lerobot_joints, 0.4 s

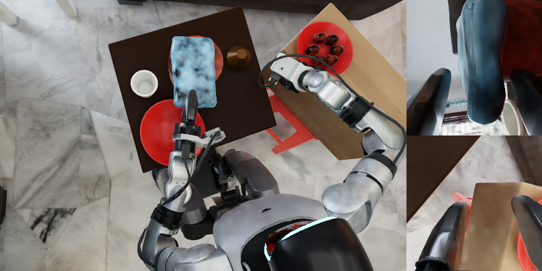R joints -41 -67 48 0 46 52 13, 320 -254 799, 47 0 -88, 62 -71 33, 40. L joints -6 28 -33 -22 70 12 -17, 318 31 877, 88 -45 -15, -13 9 -99, 54. Camera 206 142 1615, 3 -15 -99, -34 -93 13
{"right_j1.pos": -40.6, "right_j2.pos": -67.2, "right_j3.pos": 48.2, "right_j4.pos": -0.1, "right_j5.pos": 46.0, "right_j6.pos": 51.5, "right_j7.pos": 12.6, "right_grip.pos": 51, "left_j1.pos": -6.2, "left_j2.pos": 27.5, "left_j3.pos": -33.1, "left_j4.pos": -22.5, "left_j5.pos": 70.4, "left_j6.pos": 12.1, "left_j7.pos": -17.4, "left_grip.pos": 69}

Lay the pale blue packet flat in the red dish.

{"right_j1.pos": -19.9, "right_j2.pos": -80.9, "right_j3.pos": 56.0, "right_j4.pos": 3.0, "right_j5.pos": 23.4, "right_j6.pos": 20.2, "right_j7.pos": 5.6, "right_grip.pos": 34, "left_j1.pos": -7.0, "left_j2.pos": 27.2, "left_j3.pos": -33.2, "left_j4.pos": -21.8, "left_j5.pos": 69.8, "left_j6.pos": 11.8, "left_j7.pos": -17.5, "left_grip.pos": 67}
